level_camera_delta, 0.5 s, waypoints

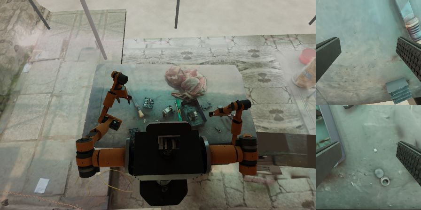R 424 1226 534, -3 97 24, 100 2 3, 72. L -277 1228 649, 2 99 -10, 99 -3 -13, 73. Camera 1322, -1 89 46, 100 1 0

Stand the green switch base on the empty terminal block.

R500500500500500500499 L658520548489501505500
